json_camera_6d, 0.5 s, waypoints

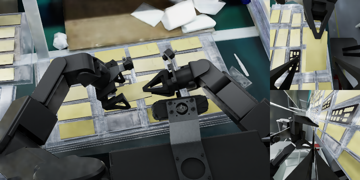R 35 -3 1343, -96 28 9, 21 43 88, 4. L -32 10 1348, 62 41 67, 17 76 -62, 95. Camera 1170, 0 -62 -78
{"right": {"position": [0.035, -0.003, 1.343], "rotation": [-0.208, -0.857, 0.471, 0.211, 0.431, 0.877], "gripper": 0.004}, "left": {"position": [-0.032, 0.010, 1.348], "rotation": [0.763, -0.501, -0.408, 0.170, 0.765, -0.622], "gripper": 0.095}}

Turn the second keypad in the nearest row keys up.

{"right": {"position": [0.035, 0.003, 1.348], "rotation": [-0.304, -0.823, -0.480, -0.061, -0.486, 0.872], "gripper": 0.000}, "left": {"position": [-0.028, 0.008, 1.346], "rotation": [0.758, -0.505, -0.412, 0.170, 0.764, -0.623], "gripper": 0.096}}
